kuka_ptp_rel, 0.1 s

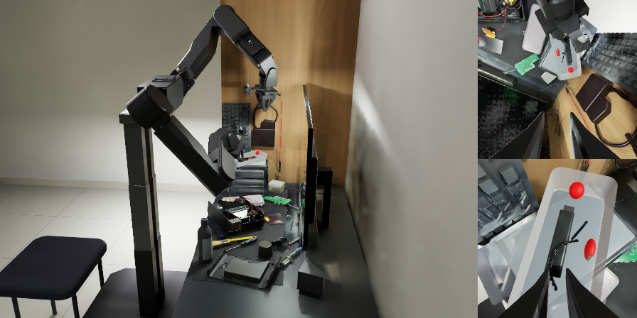R joints -40 -5 87 -101 -30 -40 70, 283 217 185, 33 53 -78, 84 -55 -1, 18. L joints -39 -162 31 101 10 -60 36, 387 212 424, -12 12 -99, -50 85 16, 29. Camera 477 -1704 884, -10 93 -34, 99 10 0

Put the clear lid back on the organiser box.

R: PTP_REL {A1 -1.14, A2 0.64, A3 -1.71, A4 -1.44, A5 -2.28, A6 0.69, A7 2.18}
R: GRIP(18.3)
L: GRIP(28.7)
